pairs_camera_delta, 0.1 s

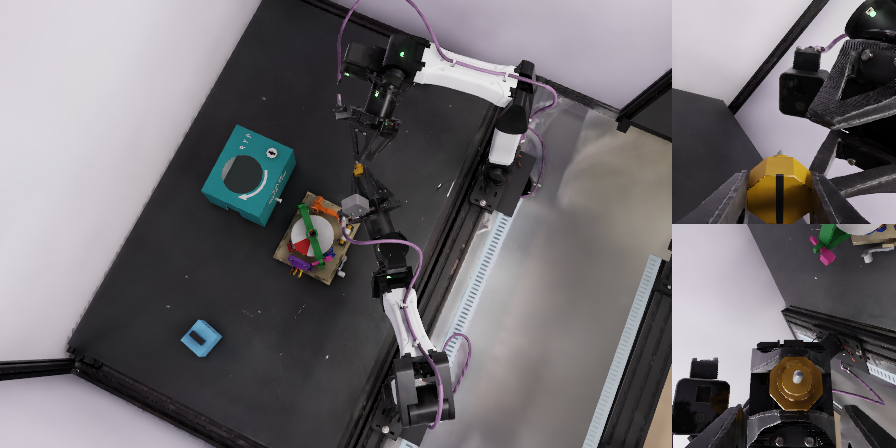R 60 -143 1133, -30 90 31, 56 -10 82, 40. L 54 -100 1145, -32 -94 14, 74 -34 -57, 25. Camera 1369, 0 -22 -98

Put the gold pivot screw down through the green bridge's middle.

R: position x=+3 y=-10 z=+0 rotation rx=-1.1 ry=+1.4 rz=-0.3 grip=+1 | L: grip=-25
